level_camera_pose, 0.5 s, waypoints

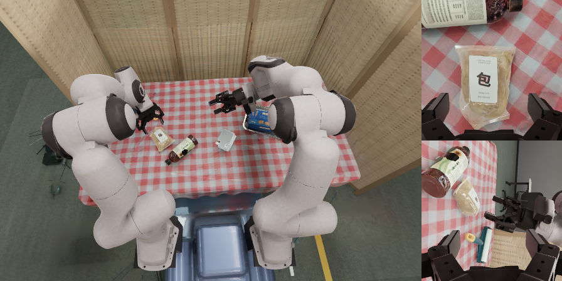R 9 908 656, -92 33 -22, -32 -94 -8, 72. L -290 1017 613, 24 92 -30, -77 -1 -63, 85. Camera 1120, 0 88 47, 100 0 0
R502727414408533478468406492072 L428754403524592470423499437085

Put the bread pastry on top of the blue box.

R502727414408533477468406492072 L433774399524592469421500439085
